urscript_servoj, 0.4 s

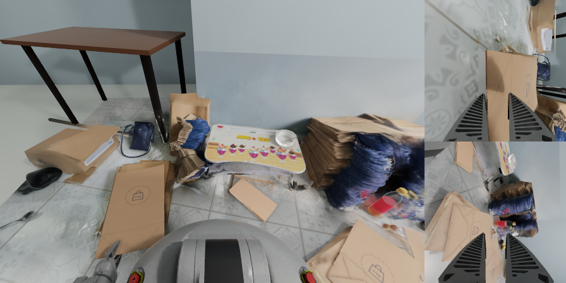R joints -147 -1 16 -123 -44 4 -31, 43 -476 390, 76 -44 -49, 33 -39 86, 43. L joints 72 7 -27 -52 -90 20 -21, 313 460 83, 80 16 -58, 57 12 81, 46. Base. Camera 45 26 975, 75 0 -66, 0 -100 0
servoj([-2.5734, -0.0261, 0.2872, -2.1505, -0.7749, 0.0647, -0.5408]) # right
rq_move(164) # right
servoj([1.2632, 0.1264, -0.4673, -0.9094, -1.5683, 0.3500, -0.3704]) # left
rq_move(156) # left
set_base([0.000, 0.000, 0.0000])

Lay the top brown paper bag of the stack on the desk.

rq_move(162) # right
servoj([1.3691, 0.0884, -0.4802, -1.0493, -1.5856, 0.3539, -0.5201]) # left
rq_move(154) # left
set_base([0.000, 0.000, -0.0003])
